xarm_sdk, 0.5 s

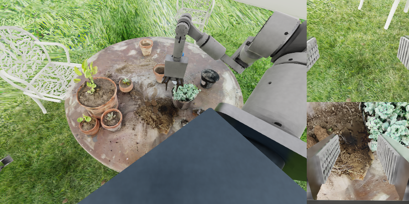R 397 -425 176, 0 -1 -100, -73 -68 0, 43. L 602 450 41, 73 2 -68, 2 -100 -1, 81. Base. Head -36 54. Camera 47 -36 777, 46 -35 -82, -59 -81 1
right.set_servo_cartesian([397.0, -425.4, 175.5, 179.8, -0.4, -47.0])
right.set_gripper_position(450)
left.set_servo_cartesian([601.8, 449.6, 41.1, -179.2, -47.1, 0.5])
left.set_gripper_position(849)
base.move(0.0, 0.0, 0.0)
head.move(-35.6, 54.4)

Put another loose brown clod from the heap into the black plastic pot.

right.set_servo_cartesian([398.0, -401.1, 172.3, 179.9, -0.5, -44.1])
right.set_gripper_position(471)
head.move(-35.5, 54.3)
